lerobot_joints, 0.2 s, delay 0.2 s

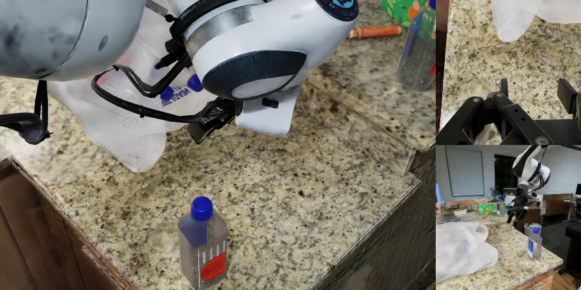R joints -12 -11 9 -138 35 120 74, 457 80 191, -2 47 -88, 99 -9 -7, 56. Camera -20 -320 845, 52 42 -75, 63 -77 0
{"j1.pos": -12.2, "j2.pos": -11.4, "j3.pos": 9.0, "j4.pos": -137.9, "j5.pos": 35.0, "j6.pos": 119.8, "j7.pos": 73.7, "grip.pos": 66}

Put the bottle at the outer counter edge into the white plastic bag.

{"j1.pos": -13.3, "j2.pos": -25.0, "j3.pos": 11.7, "j4.pos": -146.5, "j5.pos": 22.5, "j6.pos": 120.6, "j7.pos": 87.3, "grip.pos": 66}
